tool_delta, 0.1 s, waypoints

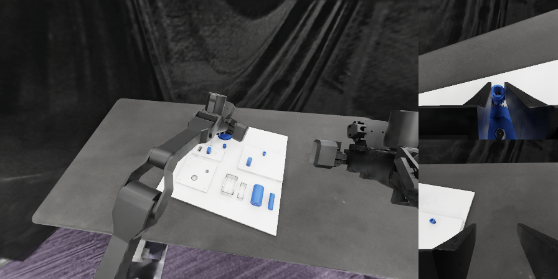R 336 382 274, 12 66 74, 99 0 -16, 46. L 79 512 511, 47 58 66, 81 1 -58, 12. Camera 555, -1 77 64, 100 1 0

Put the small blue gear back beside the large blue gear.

R499500500500500500501 L514500490500500500488
